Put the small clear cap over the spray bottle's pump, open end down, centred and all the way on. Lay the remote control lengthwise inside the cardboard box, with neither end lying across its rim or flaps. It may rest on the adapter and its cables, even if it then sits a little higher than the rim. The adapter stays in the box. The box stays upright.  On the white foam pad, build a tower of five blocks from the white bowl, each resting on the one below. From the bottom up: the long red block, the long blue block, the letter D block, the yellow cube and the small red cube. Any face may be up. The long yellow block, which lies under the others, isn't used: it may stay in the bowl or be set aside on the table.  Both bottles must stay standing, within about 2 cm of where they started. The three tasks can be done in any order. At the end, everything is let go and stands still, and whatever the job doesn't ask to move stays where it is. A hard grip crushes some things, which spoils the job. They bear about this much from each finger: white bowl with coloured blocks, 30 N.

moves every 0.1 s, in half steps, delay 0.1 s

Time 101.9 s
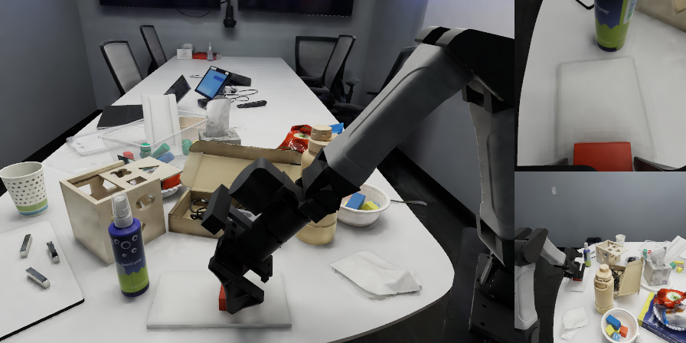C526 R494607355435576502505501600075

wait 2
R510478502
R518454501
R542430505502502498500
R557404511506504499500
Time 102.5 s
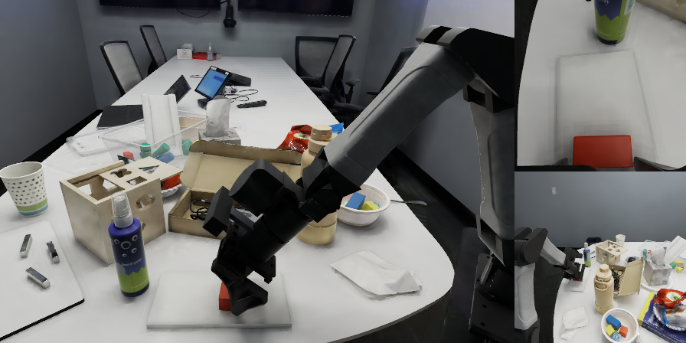C526 R497607355437578502505501600075

R597398526509506497500
R632410538510510491500
R662434551509514483500
R672448563509520481500
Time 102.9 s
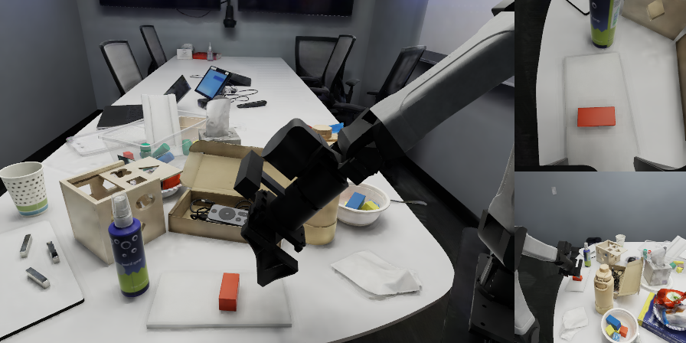C526 R509591357436577506508499600075

R675458570507526483494
R677464570505528485494
R675468572498536488488
R672470573494540489488
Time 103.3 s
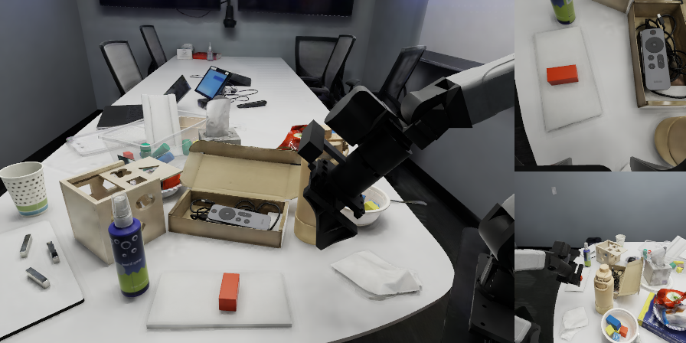C526 R534581368441579518524495597065

R657468581487548492488
R640466584481550495496
R611472600475546494493
R583466613472538497500
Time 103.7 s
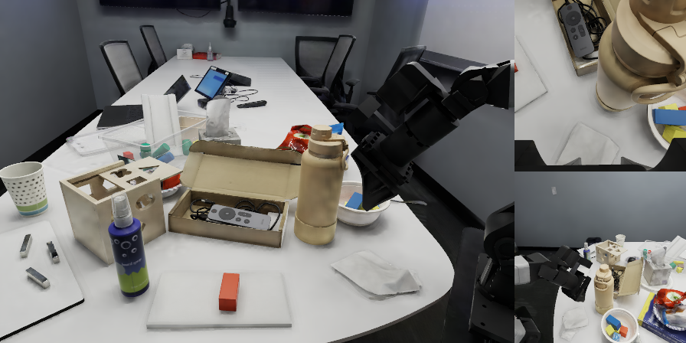C526 R559576386453582533555498583045

R558484629472524499500
R549506634471514501500
R544534613473504502500
R539548594477498502500
